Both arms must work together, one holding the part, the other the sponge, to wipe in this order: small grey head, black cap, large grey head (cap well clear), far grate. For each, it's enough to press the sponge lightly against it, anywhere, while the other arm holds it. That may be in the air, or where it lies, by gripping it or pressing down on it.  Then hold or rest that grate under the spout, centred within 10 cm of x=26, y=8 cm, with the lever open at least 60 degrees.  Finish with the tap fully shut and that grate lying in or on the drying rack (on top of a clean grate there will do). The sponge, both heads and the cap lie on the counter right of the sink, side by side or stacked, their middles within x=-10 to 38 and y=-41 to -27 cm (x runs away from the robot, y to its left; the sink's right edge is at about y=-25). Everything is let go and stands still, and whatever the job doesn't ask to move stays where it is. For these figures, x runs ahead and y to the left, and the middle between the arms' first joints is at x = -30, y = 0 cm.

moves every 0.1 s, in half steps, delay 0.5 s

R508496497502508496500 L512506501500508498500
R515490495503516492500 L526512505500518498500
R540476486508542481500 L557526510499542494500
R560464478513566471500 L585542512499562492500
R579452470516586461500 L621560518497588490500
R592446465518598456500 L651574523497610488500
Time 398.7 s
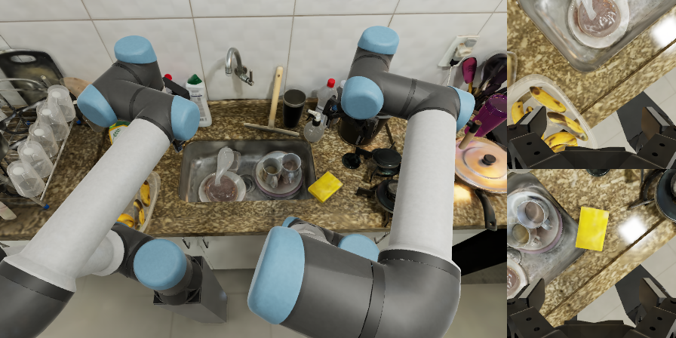C558 R566667380501600497577498436085 L440669375499600494578497438085

R598442461521606454500 L666582524495622485500
R600440460521608452500 L674586525495628485500
R596440459521604454500 L680590526496632483500
R592442463520600456500 L685592524496636483500
R573452469518580464500 L683592524496634483500
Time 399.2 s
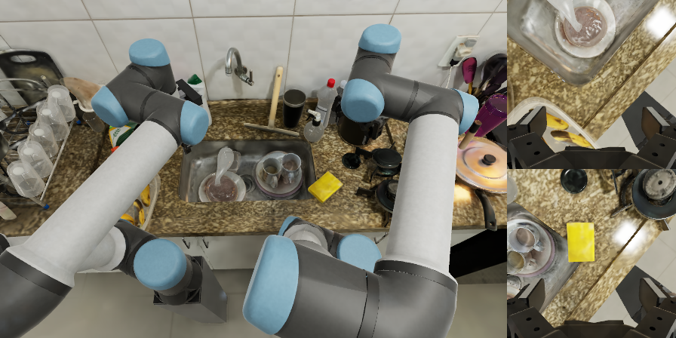C558 R574662378514599501555493416085 L452674378501600495557495418085

R557464475513562471500 L681592524496634483500
R536476483508540481500 L683592524496634483500
R521486490505522488500 L686592526496636483500
R511494495503512494500 L691592525496638483500
R506498497 L695594525496640483500
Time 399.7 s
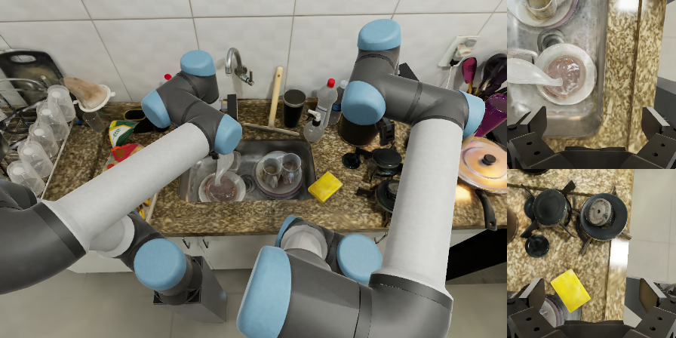C558 R587654373535594498507495400085 L476685382505600491499491400085

L693592521495638485500
L689590516493636485500
L692592509493634489500
L695592503491636491500
L693592497490632495500
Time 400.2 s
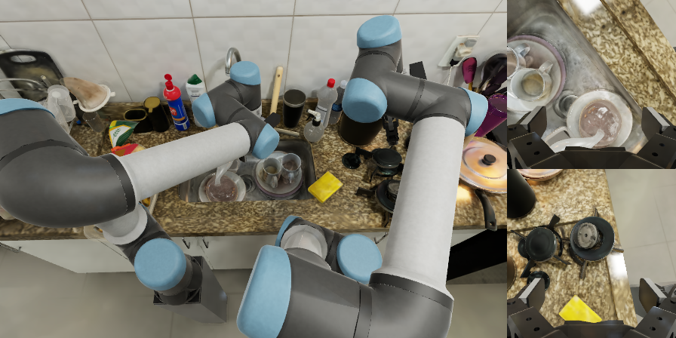C558 R592650371543590494486500401085 L503698386505599486434493425085

L692590491490630497500
L690590484490628499500
L693592481490628501500
L673584479490616503500
L655574481492602503500
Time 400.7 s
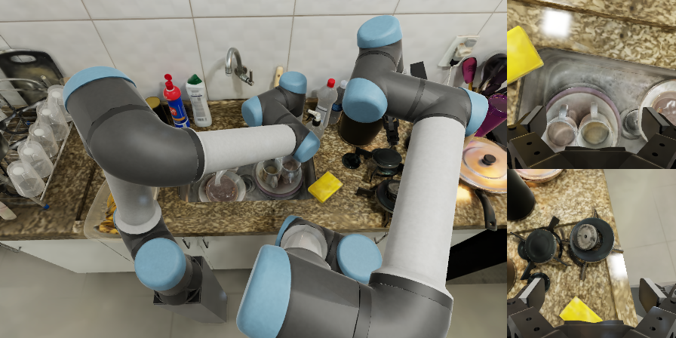C558 R593650370543590494485500401085 L532711389500598481401497487085

L618558483494580503500
L588546486496560504500
L555532489496538504500
L531520493498522504500
L515514495498512502500
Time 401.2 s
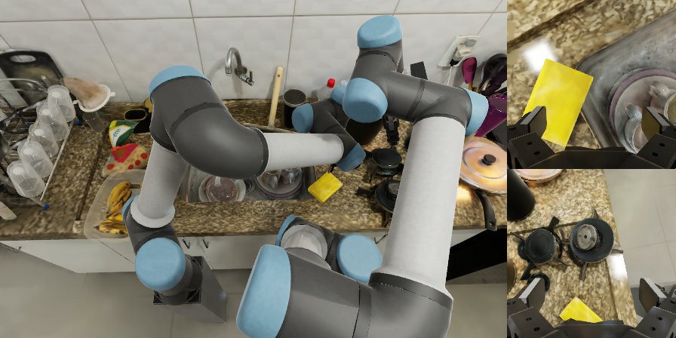C558 R593650370543590494485500401085 L563725387486597481417499556085

L506508497500506502500
L502506496
L500506498
L498506498
L498504498
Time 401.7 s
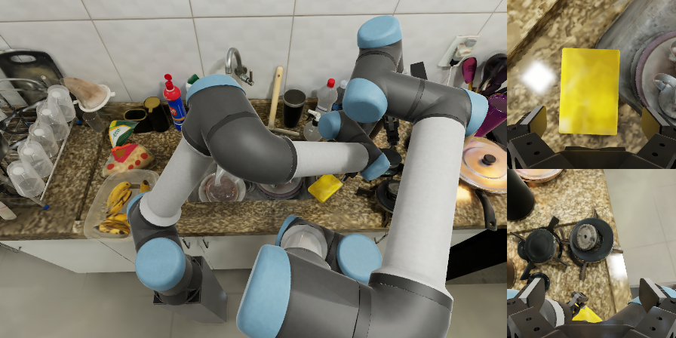C558 R593650370543590494485500401085 L574729386481597483433500574085

hold
hold
hold
hold
L494518495
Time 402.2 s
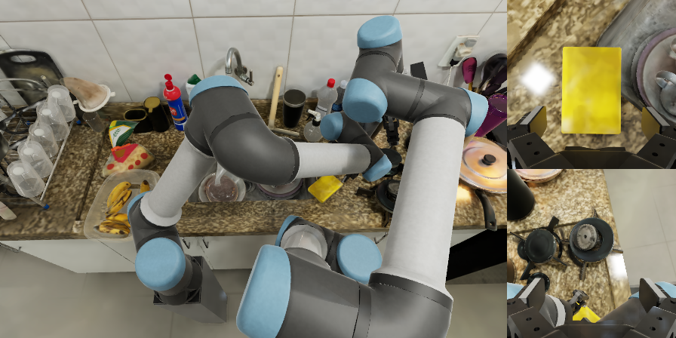C558 R593650370543590494485500401085 L574730386480597483434499575085

L491534491
L487564485
L482588478
L482596478
L482594478
L484582482
L487570485
L491548489
L495530493
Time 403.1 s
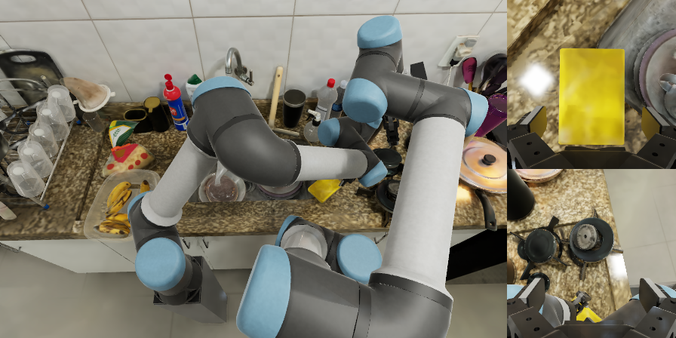C558 R593650370543590494485500401085 L573737384480597484434499575085

L498514496498500500460
L500502498498500500460
L500498500498500500460
L502498500
L502498500500500500460
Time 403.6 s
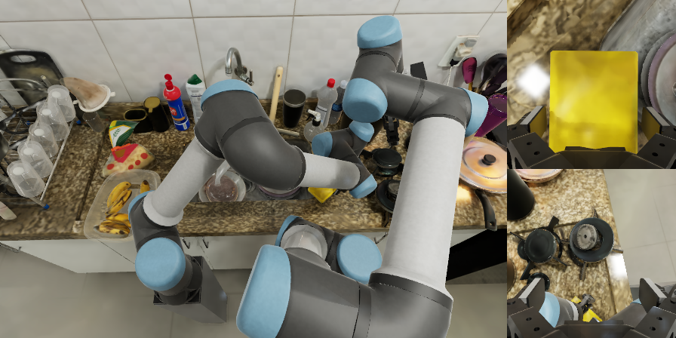C558 R593650370543590494485500401085 L571748381480597484434499575085

L502498500500500500460
L502498500500500500460
R508516501500500504500 L500480502500500500460
R516532502499502506500 L498464504
R540576502501504514500 L489432507498490498490
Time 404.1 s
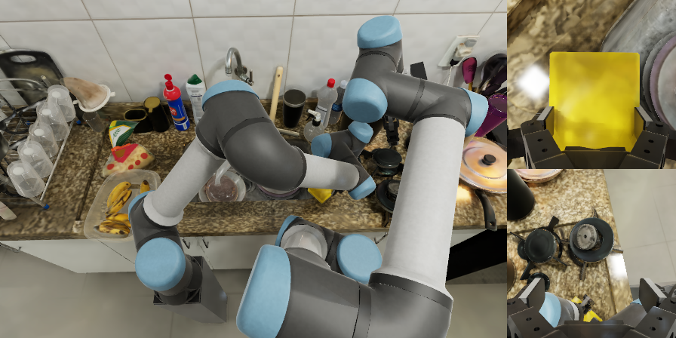C558 R593650370543590494485500401085 L570749381480596483434499575065

R562614502500508520500 L483404510496482498490
R584652504499510528500 L473408513492458495490
R598676504501512532500 L464420515488438495490
R602686504501514534500 L458438516482418494490
R604690502501514534500 L452452515480406494490
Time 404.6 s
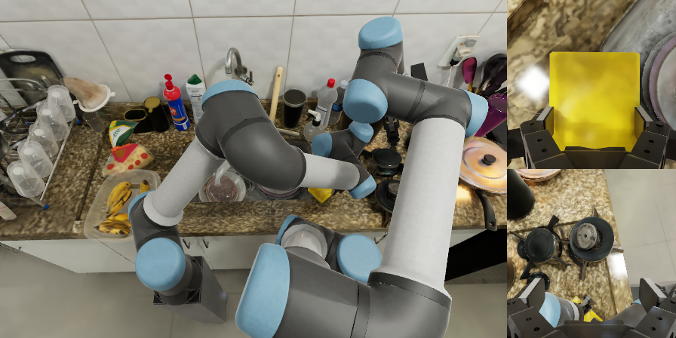C558 R593652370542590494485500401085 L570748381479596483434499575065

R604694502500514536500 L450460517478398494490
R606698502500514536500 L448464517476392494490
R600688502500514536500 L450466517476392494490
R596678501501512534500 L450468517476394494490
R576644499499510528500 L450468517476394494490
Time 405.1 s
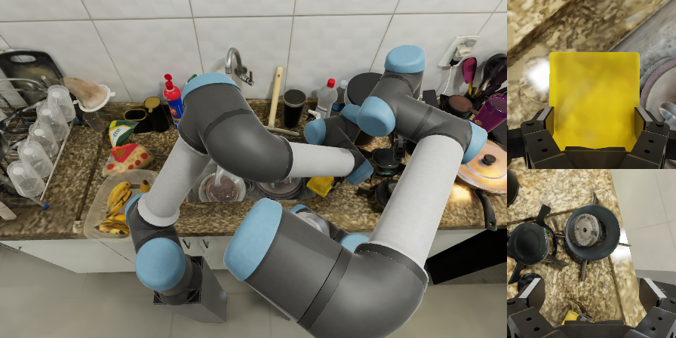C558 R607676372527596492479498402085 L565736383487595473416505554065

R559614498500508520500 L448468517476392494490
R538574498501506514500 L448468517476392494490
R522546498499504508500 L446468519476390494490
R512526497 L446468519476390494490
R506514499 L446468519475388494490
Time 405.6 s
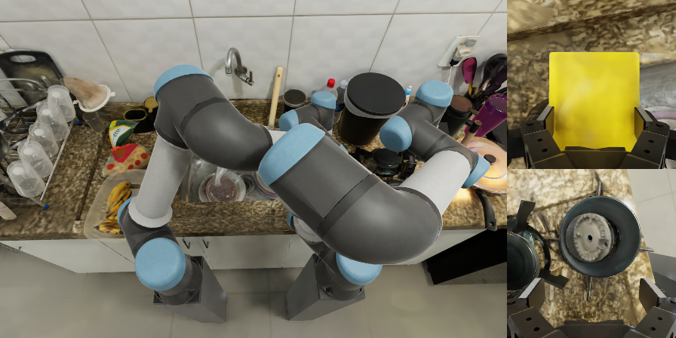C558 R621701372511599491474494404085 L559732385507592461401510506065

R502508498 L446468519475388494490
R500506498 L446466519475388494490
R500504498 L450468519476398494490
L452470517480408494490
L463476512484426494490
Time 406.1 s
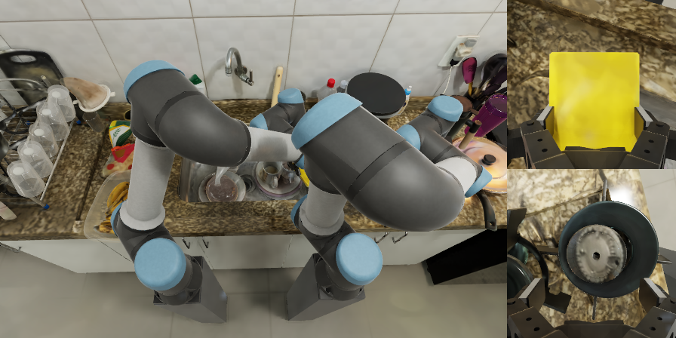C558 R627712372504600491471492404085 L550728388534586462417510446065

L469480509488444497490
L479486506492462497490
L487490505496478498490
L492494503498488498490
L496494502500494500490
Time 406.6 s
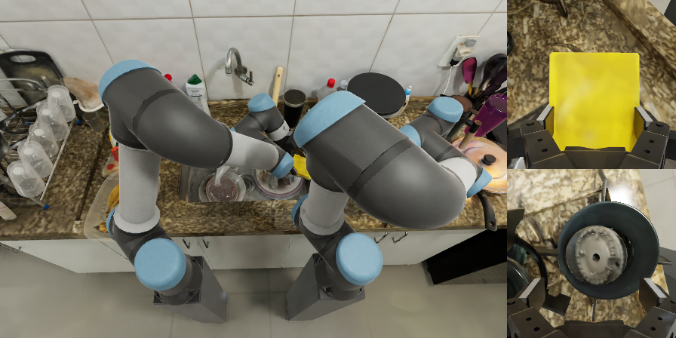C558 R627713372503599490471492405085 L543724391554581476457502410065

L496496502
L496496502
L498496502
hold
hold
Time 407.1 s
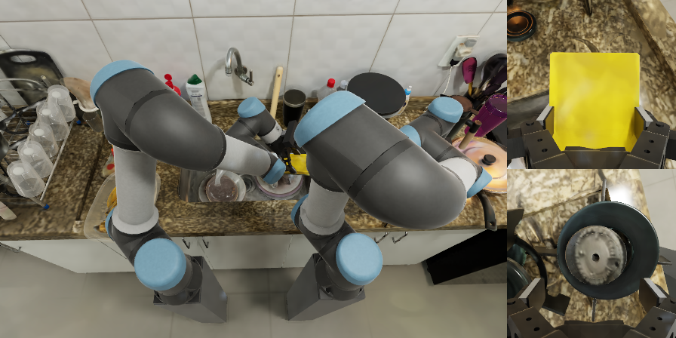C558 R627713372503599490471492405085 L541723392557580482471499404065

hold
hold
hold
hold
R509514495496500500500
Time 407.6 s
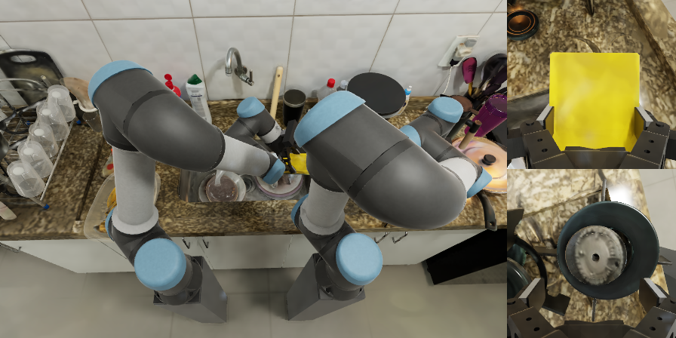C558 R627713372503599490471492405085 L541722392558580483472500404065

R519530490492498499500
R530554481486498499500
R539572474482498498500
R537580473484500498500
R529582475486500499500
R520574480492500499500
R512564483
R507546489
R505530492
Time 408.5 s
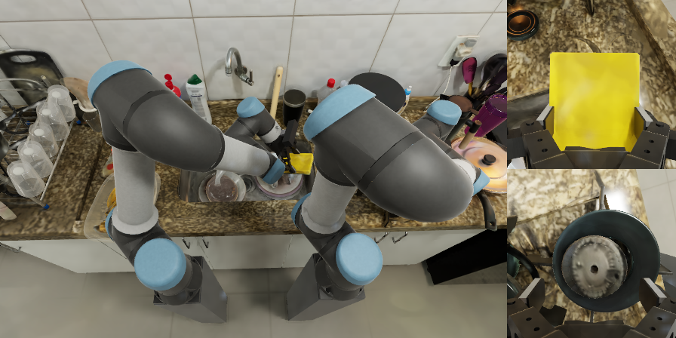C558 R630718370504599486472488405085 L541722392557580483472500404065

R502516496498500500460
R502506498498500500460
R500504498498500500460
hold
R498498500500500500460
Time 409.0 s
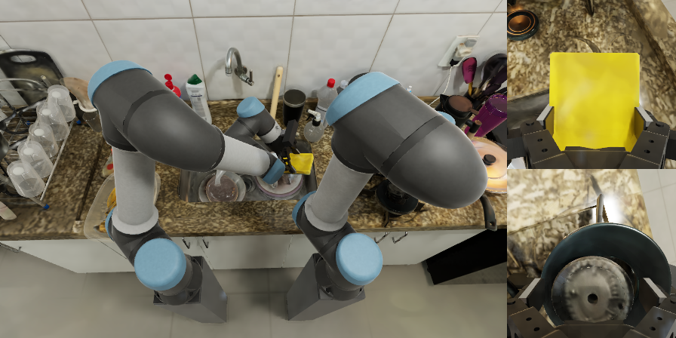C558 R633728368505598482472484405085 L541722392557580483472500404065

R498498500500500500460
R498480502500500500460
R495464506
R472442517502496502490
R449424529506492505490
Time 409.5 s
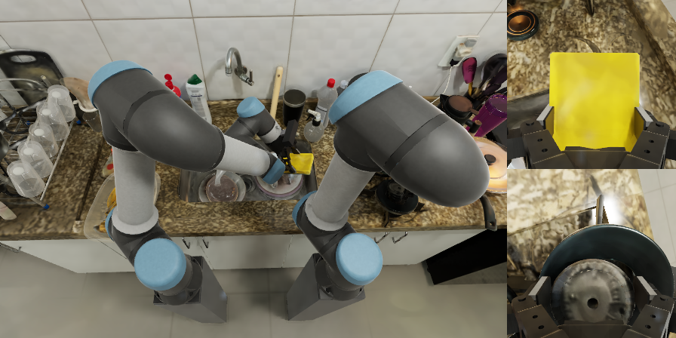C558 R633729368505598482472484405073 L541722392557580483472500404065

R402436541511484511490
R360452551517476516490
R326472557522468520490
R301486561524464522490
R295494560526462523490 L517500494
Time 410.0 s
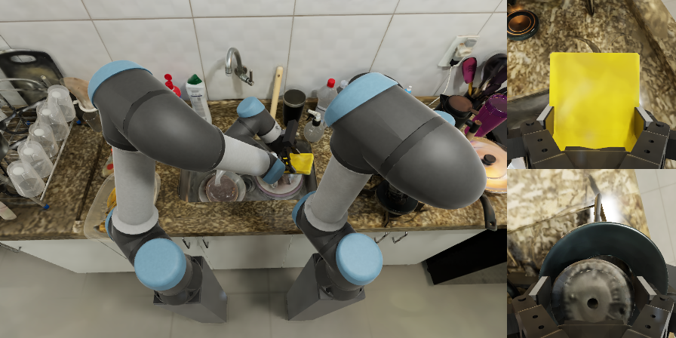C558 R631725368504598482473483405073 L541722392557580483472500404065

R295498558524464522490 L533500487
R331500546520470518490 L571500477
R368500535515476513490 L602500466
R413498522511484509490 L606500466
R448498513506492505490 L600500467
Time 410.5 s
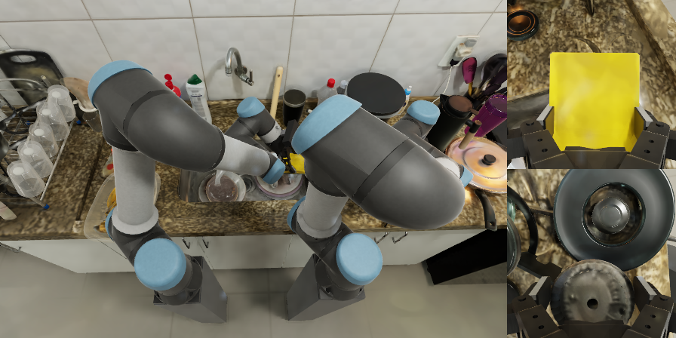C558 R608719376497600491488491401073 L541722392557580483472500404065

R473498507504496502490 L583500474
R485498505 L570500479
R494498503 L555500497
R496498502 L541500516
L529500529
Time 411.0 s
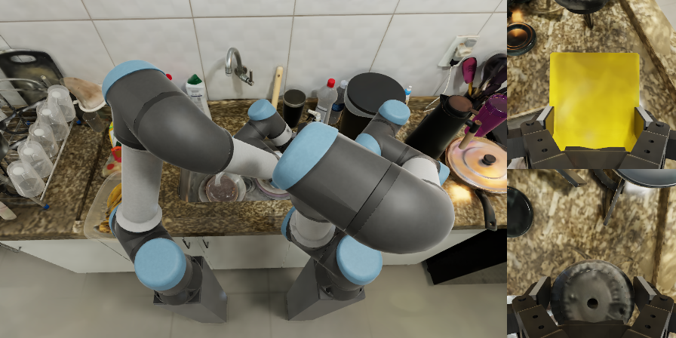C558 R588719382490600499501499400073 L551722389557580483472499404065

L523502536
L513502529
L508502519
L505500511
L504500504
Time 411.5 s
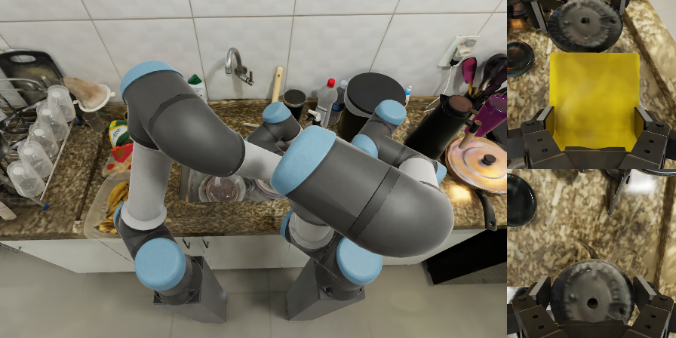C558 R586719383490599499502500400073 L561722387558580483472500404065

hold
hold
hold
hold
L487500507
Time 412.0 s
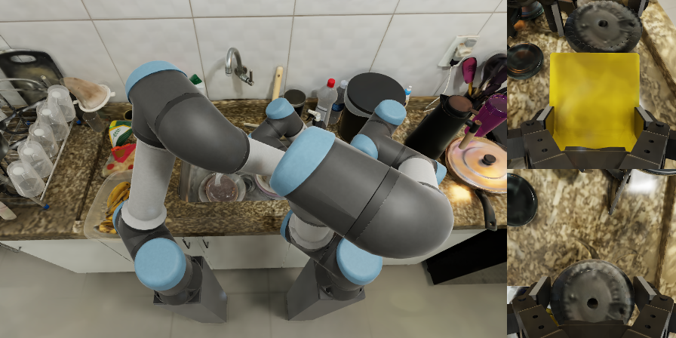C558 R585719383490599500502500400073 L563722391557580483472500404065

L474500516
R501512492 L438500516
R502524484500500498490 L404500513
R502560460501500492490 L385498505
R504590440501500486490 L376498496
R503614426500500484490 L392498492
R504628420500500482490 L411498489
R502618434499500486490 L438500492
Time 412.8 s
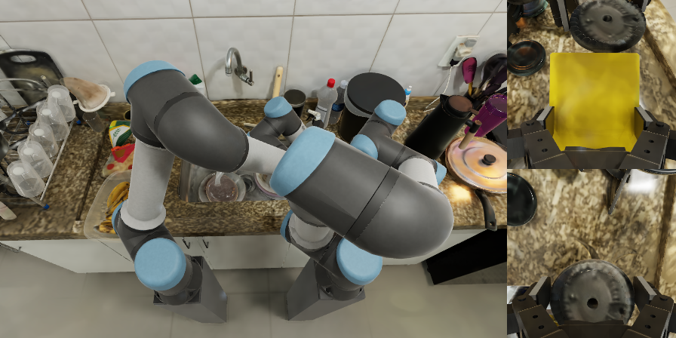C558 R585720382490599500502500400073 L560722392557580483472500404065

R503606450499500488490 L460500494
R501584468501500492490 L476500496
R502568480 L486500497
R501550490500500498514 L492500495
R503536494500500498512 L494498497
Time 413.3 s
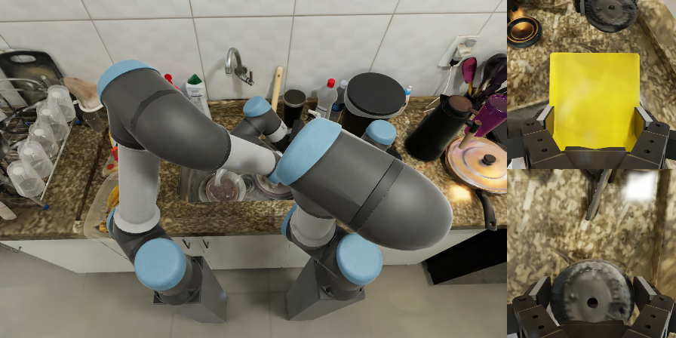C558 R585735373497600500503500400073 L544722392558580483472500404065

R502522496500500500512 L498498498
R502512498500500500512
R502506498500500500507
R502504500
hold
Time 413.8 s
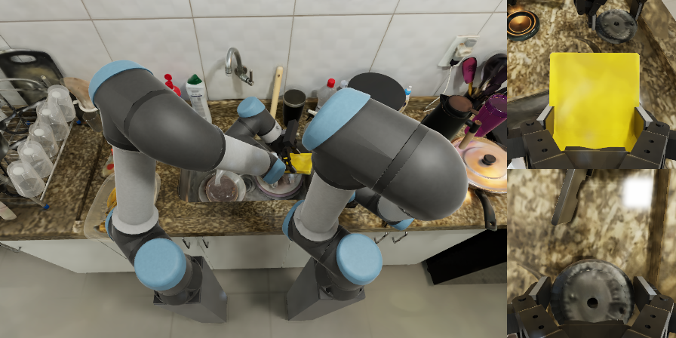C558 R585745369499600500503500400073 L541722392557580483472500404065

hold
R504482502
R504464502
R519416516
R531376529
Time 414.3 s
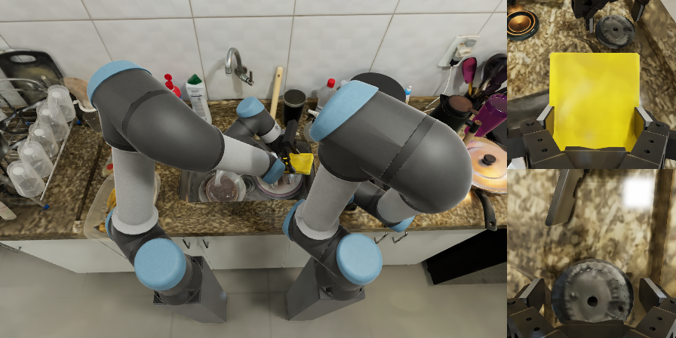C558 R585748369499600500503500400085 L541722392558580483472500404065

R555354552498512498500
R574344569498524496500
R607364599497550492500
R633386623495574487500
R651412641493590485500
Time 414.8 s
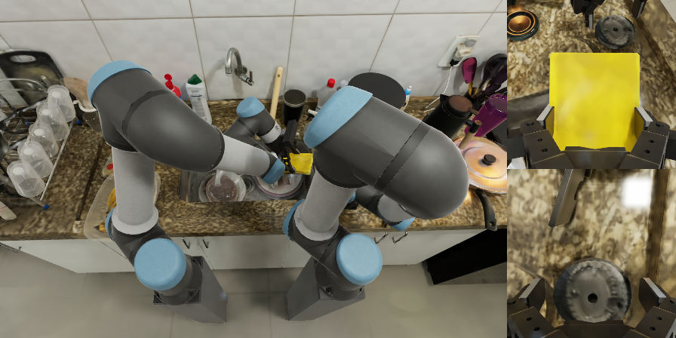C558 R586744369499600500503500400085 L541722392558580483472500404065

R660430650494600483500
R653446645494598483500
R643456637493594485500
R612466607495574487500
R586474583497556492500
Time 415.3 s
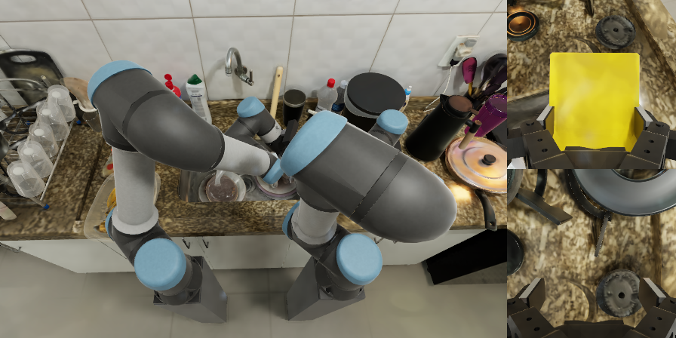C558 R599724381502600498485499401085 L541722392558580483472500404065

R555482554499536494500
R531488531498522496500
R516492518498512498500
R507494509
R501496506
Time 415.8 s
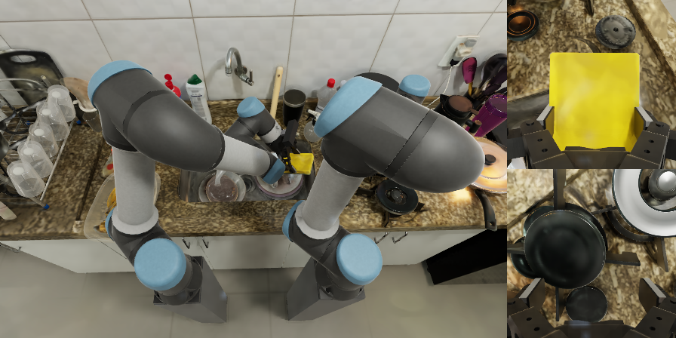C558 R621716401507599493440498420085 L541722392557580483472500404065

R500496504
R500496502
R500498502
hold
hold
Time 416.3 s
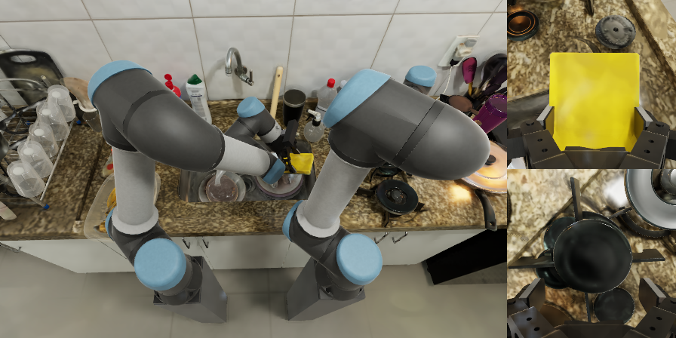C558 R626715406508599491431499428085 L541722392557580483472500404065

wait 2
R511510489498494498500
R524520478494490495500
R548540456487482491500
R570558437481476488500
R568570436481478488500
R560578444485482490500
R542574458488488495500
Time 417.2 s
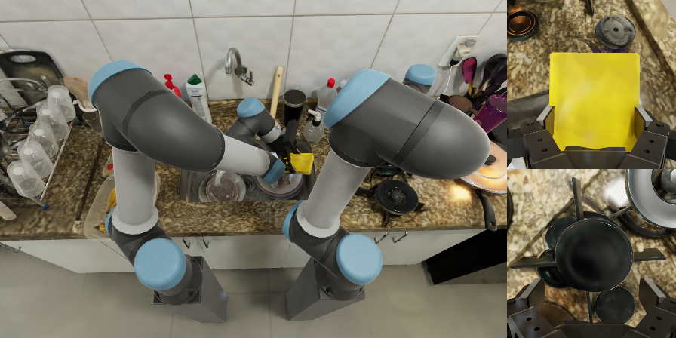C558 R626715407508599490431499428085 L541722392557580483472500404065

R529568469494494497500
R518550480
R509534487
R498522496
R490514501
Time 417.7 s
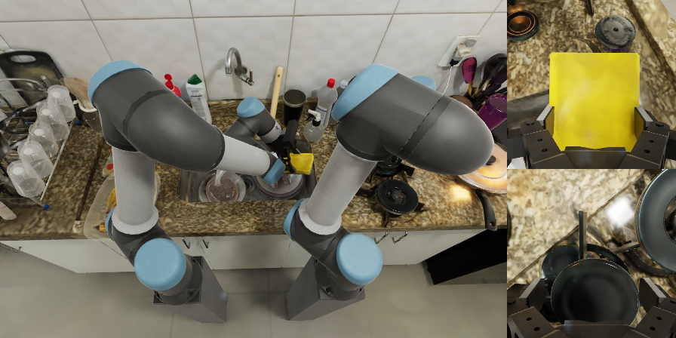C558 R635723399515598484439497421085 L541722392557580483472500404065

R485512507
R481510510
R483506508
R487502507
R492496503500500500460
